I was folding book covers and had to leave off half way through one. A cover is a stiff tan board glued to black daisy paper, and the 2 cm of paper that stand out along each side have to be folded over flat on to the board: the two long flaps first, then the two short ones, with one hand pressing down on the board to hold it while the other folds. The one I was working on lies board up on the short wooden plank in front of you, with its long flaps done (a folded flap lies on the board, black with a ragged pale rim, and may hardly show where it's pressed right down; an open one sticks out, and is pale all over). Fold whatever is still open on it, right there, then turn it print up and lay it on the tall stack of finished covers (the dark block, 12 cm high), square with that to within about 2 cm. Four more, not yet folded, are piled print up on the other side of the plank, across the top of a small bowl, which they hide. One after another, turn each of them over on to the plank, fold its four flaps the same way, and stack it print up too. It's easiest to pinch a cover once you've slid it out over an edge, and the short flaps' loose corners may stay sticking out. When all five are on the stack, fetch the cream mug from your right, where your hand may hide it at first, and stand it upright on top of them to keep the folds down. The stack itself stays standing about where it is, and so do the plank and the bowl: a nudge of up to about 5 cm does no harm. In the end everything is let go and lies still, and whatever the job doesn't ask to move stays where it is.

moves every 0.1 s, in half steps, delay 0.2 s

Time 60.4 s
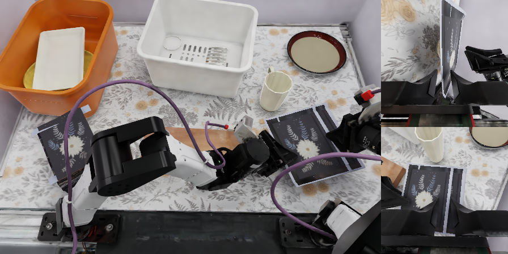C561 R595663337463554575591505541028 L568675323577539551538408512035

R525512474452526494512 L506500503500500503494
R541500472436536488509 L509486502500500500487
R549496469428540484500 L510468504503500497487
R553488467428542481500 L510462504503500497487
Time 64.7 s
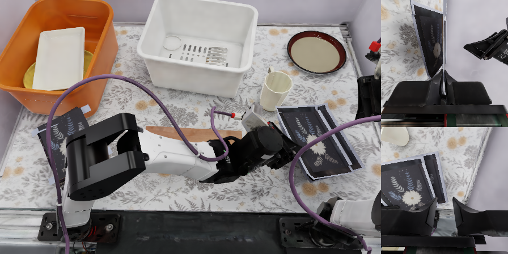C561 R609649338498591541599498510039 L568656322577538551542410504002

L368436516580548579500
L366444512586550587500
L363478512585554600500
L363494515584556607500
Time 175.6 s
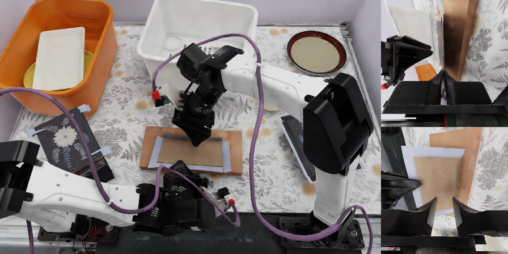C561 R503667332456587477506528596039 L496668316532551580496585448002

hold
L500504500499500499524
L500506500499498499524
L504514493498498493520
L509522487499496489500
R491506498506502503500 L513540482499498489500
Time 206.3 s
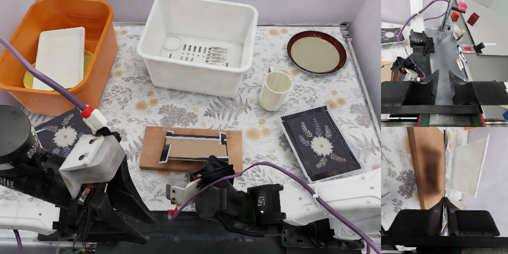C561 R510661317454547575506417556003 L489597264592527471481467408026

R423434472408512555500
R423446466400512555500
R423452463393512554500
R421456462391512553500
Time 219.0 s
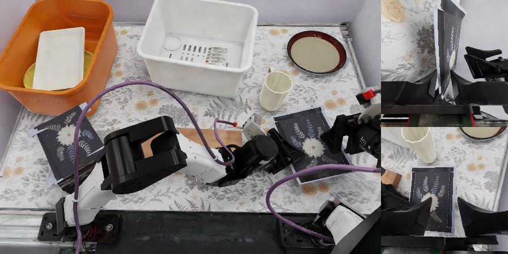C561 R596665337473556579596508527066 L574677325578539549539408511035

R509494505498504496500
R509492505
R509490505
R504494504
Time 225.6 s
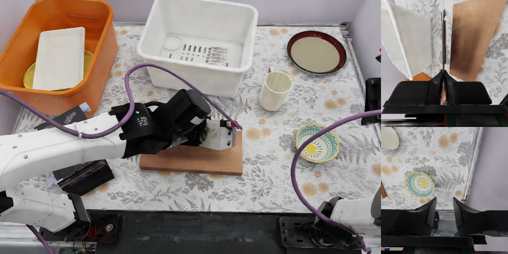C561 R615651338502591541600497502040 L499653336537576553497558419002

L489536498496500510500
L486536498496500510500
L486536498496500510500
L489534498496500510500
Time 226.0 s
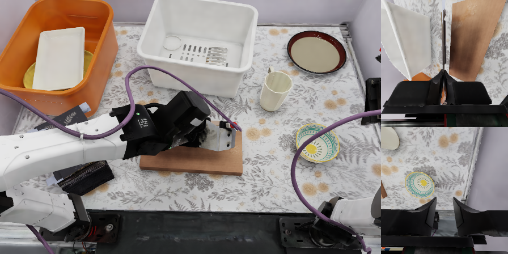C561 R615651338502591541600497502040 L499653336538576553497558419002

L493524499498500509500
L497512500
hold
hold
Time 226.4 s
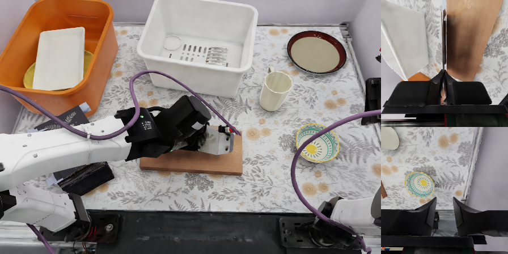C561 R615651338502591541600497502040 L497658335534579552494557418002

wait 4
R458506492493484507500 L491492489500496500500
R418514483488470513500 L482486478499492501500
R371520482480452520500 L480494463496492502500
R340522475474438523500 L482504449492492500500
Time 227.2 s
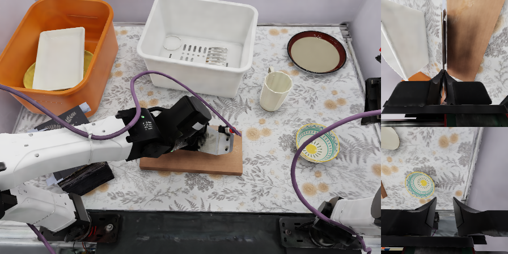C561 R612651339500591541600498505040 L497657335533578553495558418002

R328510483477432523500 L486512444493494499500
R325502489480432522500 L487520445493494499500
R324504487479432521500 L495514461505490494500
R324502487480434520500 L503502481516486488500
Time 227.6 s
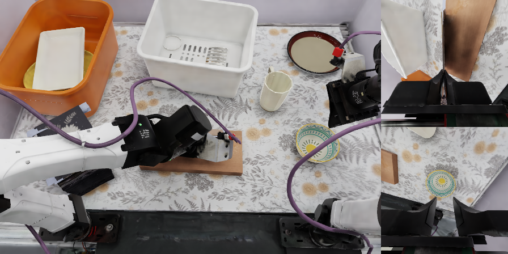C561 R587654339480594529592508538040 L496658329533578553495558418002

R324498490484432521500 L506492484544480481500
R322494492487430521500 L509486481567478474500
R320494492491430522500 L500524452567492488500
R315496493494430522500 L492554437559504499500
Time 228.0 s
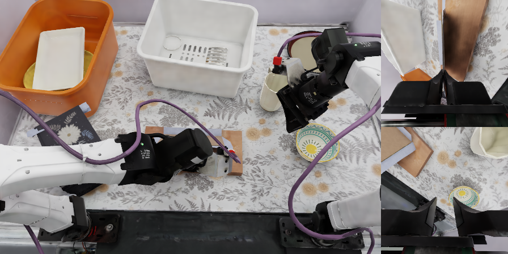C561 R560657338465593509570520569040 L496662323533570564497568427002

R315496488497430521500 L492538461541500499500
R314496492500430521500 L495522485523496499500
R317498492503434521500 L497504500507494495500
R321498490503436521500
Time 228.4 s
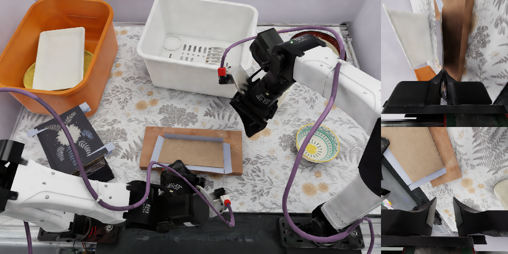C561 R532660336459591490539527588040 L496668315536552578493584447003

R348504490504450520500 L496502502
R375506490505462518500 L493504502
R428518484502480510500 L493504502
R464524481499490504500 L493504502
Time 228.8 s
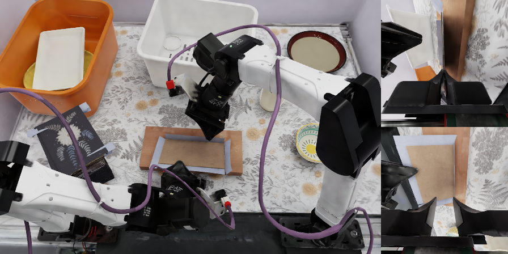C561 R507663334457588479511528595040 L496668315536551578496585447002

R481514488499494504500 L496502502
R492512488 L496502502
R495506490 L496502502
R495502490
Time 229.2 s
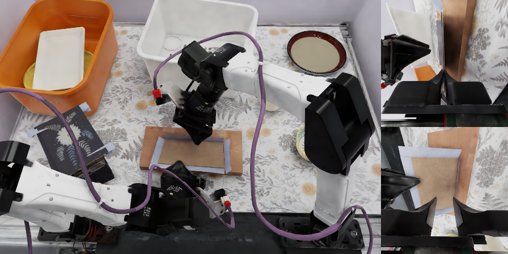C561 R503666333456587479507527596040 L496668315536550579497585447002

R497502489
R497502489
R497502489
R498502490
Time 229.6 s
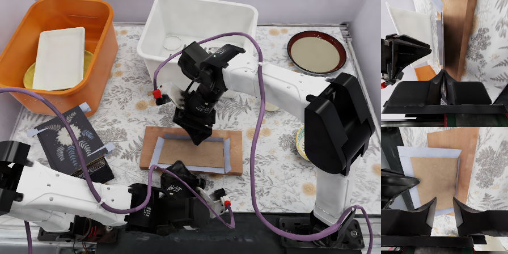C561 R503666333456587479507527596040 L496668315536550579497585447002

R500502492
R501500496
R503500497
R503500497
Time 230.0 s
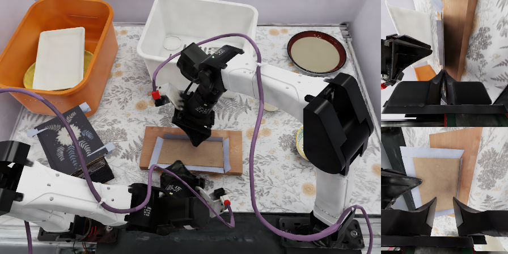C561 R502666332455587477506528596040 L495668315535550579497585447002

R503500497
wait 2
L500504497500500500524
L500506497501500499524
L504514493500498494520
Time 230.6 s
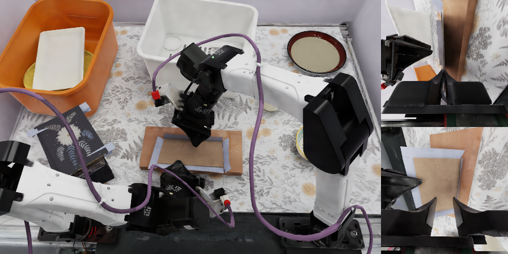C561 R502666332455586477506528596040 L495668315535551579497585447006

L512520487501498490500
R493506496506502503500 L517530481501498487500
R484514494510504507500 L523538477501500484500
R486528482509504505500 L521540479503500484500
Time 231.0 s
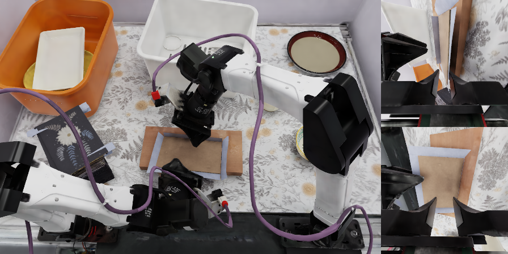C561 R502667332456587477506529596040 L493673315532553579495584446025

R486526482510506507500 L519538485503500484500
R485516492512506508500 L515528486505498486500
R487510499512506508500 L513520485505498488500
R488506508512506508500 L512504484505498488500
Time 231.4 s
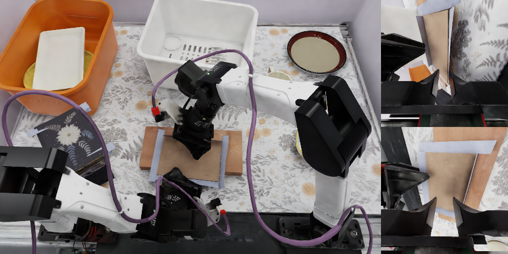C561 R503676325459587473505532595040 L493682312532554578493583445025

R491506510509506505500 L511496485505498491500
R492500512509506505500 L513486482507500490500
R494496513507504504500 L516484479507500493500
R494494513507504504500 L516482482507502493500
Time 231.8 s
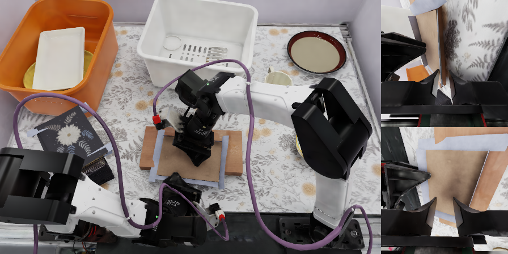C561 R503679323458587473505532595040 L493684310532554577493583445025

R495494512507504504500 L518482489507500493500
R495494512507504504500 L520482496505498491500
R495494512507504504500 L520482496505498491500
R495494512507506504500 L521482495505500491500
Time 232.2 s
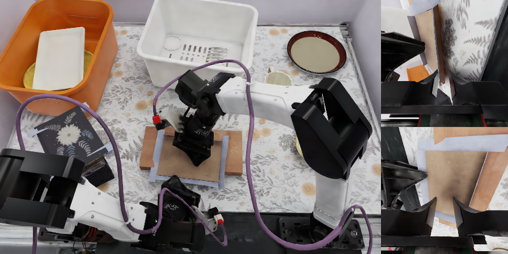C561 R503679323458587473505532595040 L492684309533554577492583445025

R495494512507506504500 L521482495505500491500
R495494512507504504500 L522482496505500491500
R495494512506504503500 L518486498504500493500
R496494513 L510492501503498494500
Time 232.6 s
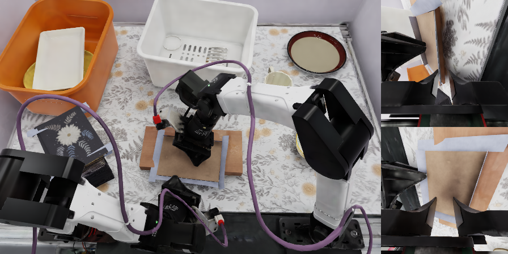C561 R503679323457587474505531595040 L493683308534553578494584446025

R499494510 L503496500
R502494504
R503494503
R501494501
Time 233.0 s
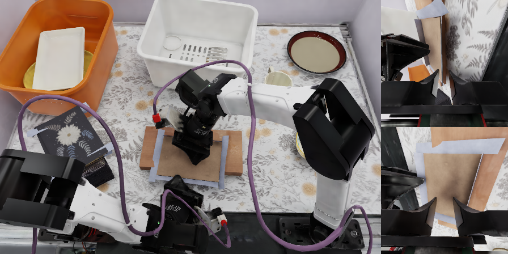C561 R502679325456587476506529595040 L494682308534551579496585447025

R501494501
R501496499
hold
hold
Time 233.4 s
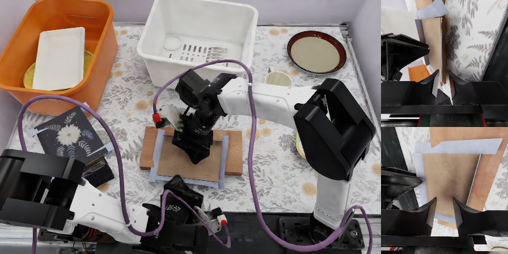C561 R502679325456587477506528596040 L494682308534551579496585447025

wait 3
R497510500 L497486500500502503500
R496522502500500500500 L492472500500502506500
R497528500 L497464503499504504500
R499534501 L505460507499506504500
R500532500 L505476518499508504500
R501532499497500497500 L502494528499508507500
R501532499 L504504538499506504500
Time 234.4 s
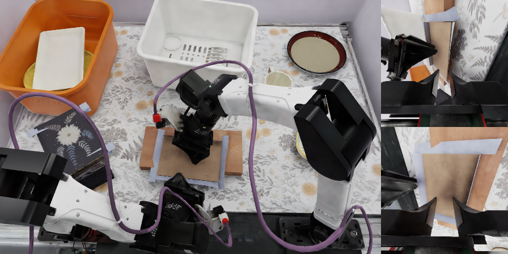C561 R502679325455587478506528596040 L496676308537550579498585447026

R503534497 L501512541499504504500
R503528497 L493526534497504506500
R503524497 L489538525496504507500
R507520495496500496500 L478548513496504513500
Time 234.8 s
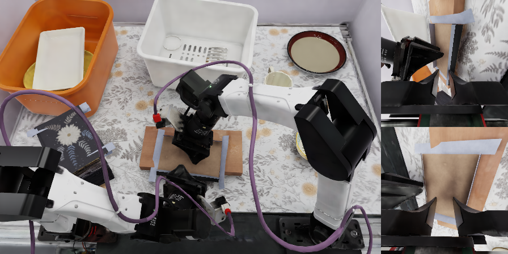C561 R502679325455587478506528596040 L497675314536548580500585448026

R509516492494500495500 L471554506497504519500
R509484490493504493500 L479520500495506517500
R511452488494506492500 L489486501495506514500
R513436509494506492500 L502476510495508506500
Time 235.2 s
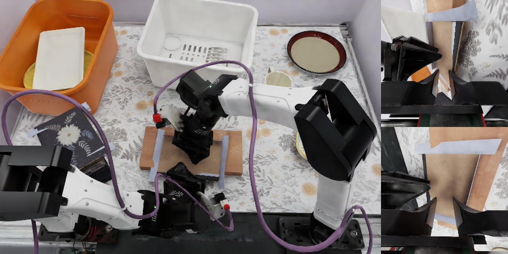C561 R502679325455587478506528596040 L497678316535548580499586449026

R512426535497506497500 L520466520494510497500
R505440572502502504500 L517488529497506497500
R511464596502500507500 L509512529497504503500
R505508593503498505500 L505522518
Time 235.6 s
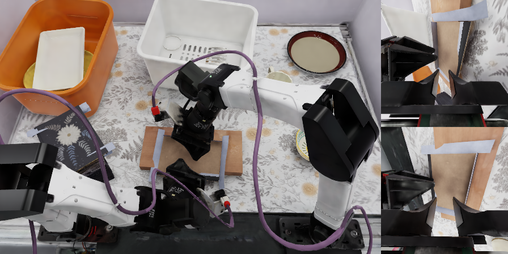C561 R502669328456587479510529595040 L497674318536549580499586448026

R496550577502498504500 L503530508496504504500
R495574533 L499528501496504504500
R492574512497496500500 L494528500496504507500
R493562499497496500500 L492524500496504507500
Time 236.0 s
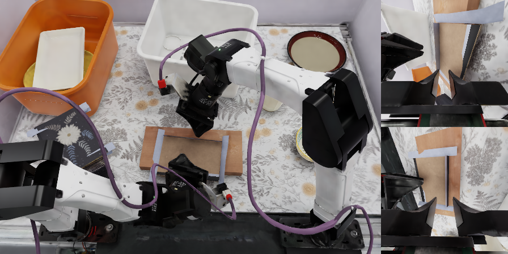C561 R505670341454587482513527596040 L498675321535548580499586449026

R498560490494496497500 L490520499496504507500
R498550493494496497500 L490518499496504507500
R497542497494496497500 L490518499496504507500
R496538499496496499500 L490518499496504507500
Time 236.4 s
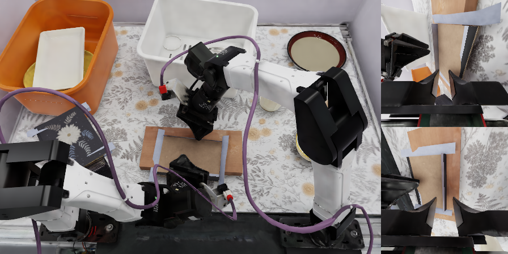C561 R505674340454587482513527595040 L498676321535548580499586449026

R496534499 L490518499496504507500
R496532499 L490518499497504506500
R497532497 L489516501497502506500
R497530497496496499500 L493510502
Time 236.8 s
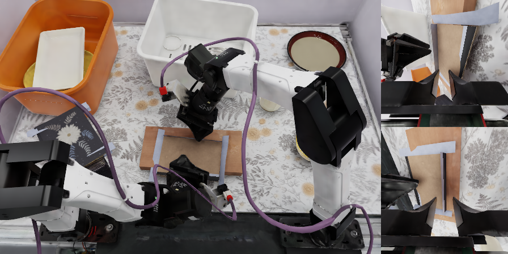C561 R505675341454587482513527595040 L498677320535549579498585448026

R498520496
R497506497
R494496497
R494494497
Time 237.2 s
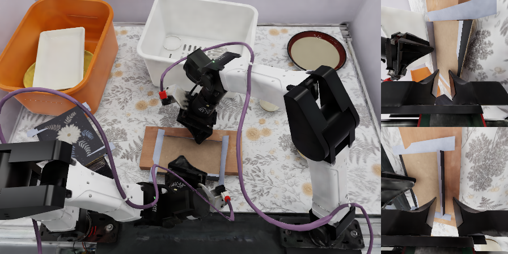C561 R505679340456588480512528595040 L497678321535550579496585448026

R497494497
R497494497
R499496499
R499496499
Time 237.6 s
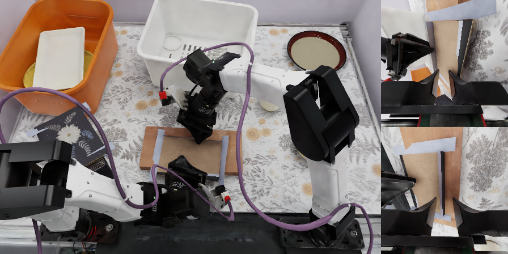C561 R505679340455587479512529595040 L497678321535550579496585448026

R499496499
R500496500
R500496500
R500496500
R500496500
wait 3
R500496503 L503508500500500497500
R500498503500502500500 L506516500500500494500
R498490496501504501500 L504522498
R497480489 L500528497499500499500
R497474479 L494530495
R497470473 L491532492493504505500
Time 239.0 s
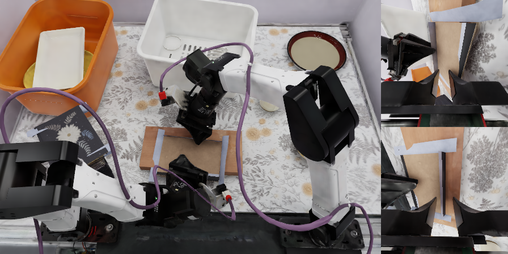C561 R504679339455587479512529595040 L498678322534547581499587451025

R494476473504504501500 L491534489491506508500
R491486474506504503500 L489536488491506508500
R492502479504504501500 L488532489489506509500
R494514486504504501500 L487528488489506509500
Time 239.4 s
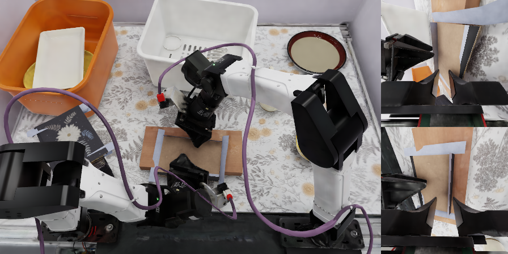C561 R503675335454587479511528595040 L498678322534545583500588452025

R502530491500504497500 L482528487488508513500
R509542492497504492500 L479530487488508516500
R507504498500504494500 L474504487487504518500
R502466504503504497500 L468478488488500519500
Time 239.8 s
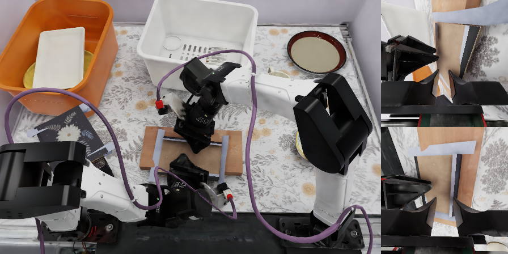C561 R503678331454587479511529595040 L498678322534545583500588452025

R497466495504506498500 L448468465491498516500
R492466485506506503500 L436462446498496509500
R489478474506504503500 L422472441502506513500
R491498465 L408482444508516521500
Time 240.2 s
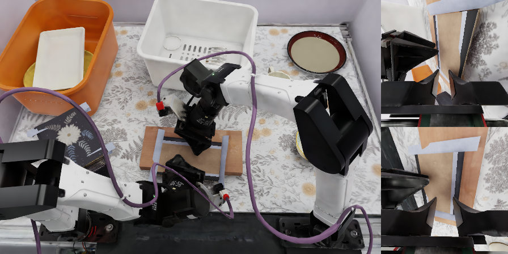C561 R503676330454586479511529595040 L493676319531553579494584446025

R497520476501502499500 L383494465511516526500
R504532490500502497500 L373500475514518529500
R506526505501504496500 L401506476512518516500
R506522508 L426514474510518507500
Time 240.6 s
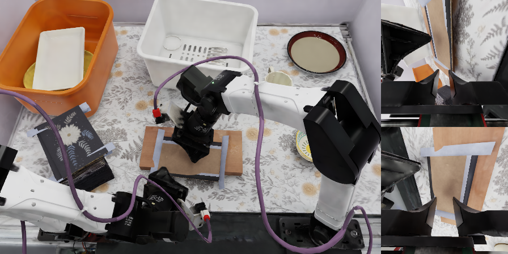C561 R502676324454586478509530595040 L481675309536556574482583447025

R505518510 L472528489508516500500
R506518508501504496500 L507538501507514493500
R505514510501504496500 L524532524508510494500
R505514510501504496500 L533520535508510494500
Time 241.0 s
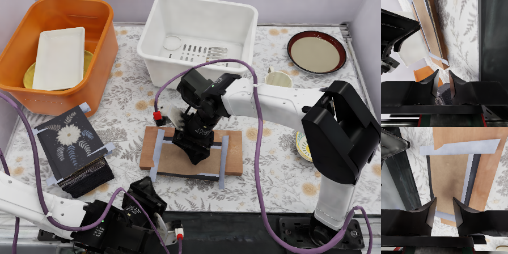C561 R502677324454586478509529595040 L474679305542557570474582450025

R505514510501504496500 L535504539507508495500
R505514510501504496500 L533494538505506494500
R505514510501504496500 L527490530505506494500
R505514507 L517492526505504497500
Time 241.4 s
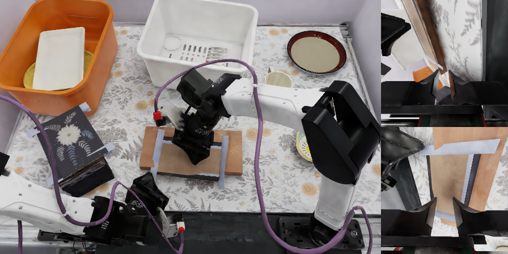C561 R502677324454586478509529595040 L475684312540557572472582451025

R504514504 L507496519504502498500
R506510503 L501498517504500501500
R504506501 L499498510
L500496506
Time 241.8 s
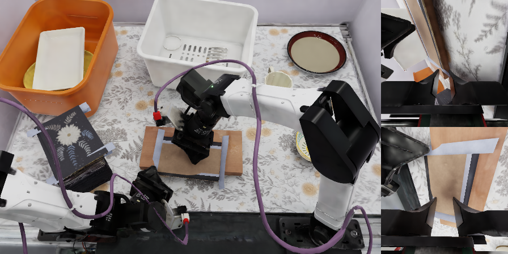C561 R502678324455587479511529595040 L476684315540556573473583451025

L501496501
L500496503
L500496503
L500496503
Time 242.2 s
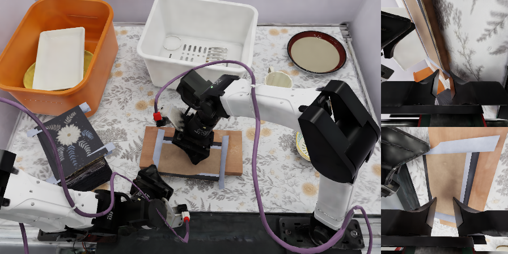C561 R502678324455587479511528595040 L476684316539556573472583451025

L499496501
L500496503
L500496503
L501496501
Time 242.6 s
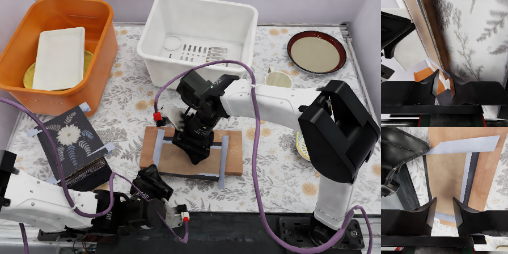C561 R502678324455587479511528595040 L476684316540556573472583452025

L500496500
hold
hold
hold
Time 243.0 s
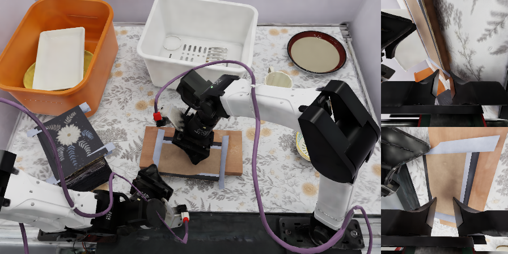C561 R502678324455587479511528595040 L477683316541555573472583452025

hold
L496500502
R497510500 L492486500500498506500
R495522503500500503500 L486474498501498511500
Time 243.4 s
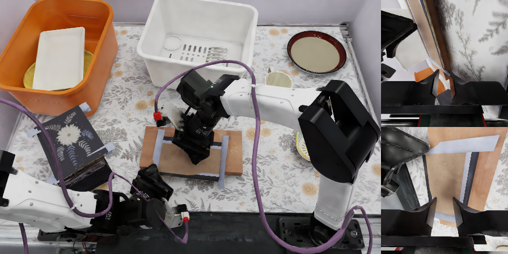C561 R502678325455587479511528595040 L477683316541555573473584452025

R496528502 L501458499499500504500
R497528500501500501500 L521446500498502496500
R499528499 L548452506499504489500
R500530497501498499500 L571460510501504484500
